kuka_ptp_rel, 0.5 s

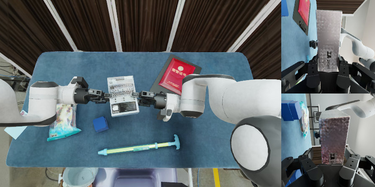R joints -15 35 17 -130 91 96 62, 477 21 162, 7 99 8, 1 -8 100, 73. L joints 30 32 -14 -127 -70 90 22, 467 123 173, -2 -100 0, 0 0 100, 39. Camera 223 -23 831, 38 1 -92, 5 -100 1

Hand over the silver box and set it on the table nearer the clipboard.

R: PTP_REL {A1 0.04, A2 0.08, A3 -0.07, A4 0.07, A5 -0.07, A6 -0.12, A7 -0.03}
R: GRIP(6.1)
L: PTP_REL {A1 -0.04, A2 0.07, A3 0.10, A4 0.03, A5 0.07, A6 -0.08, A7 0.07}
L: GRIP(0.0)
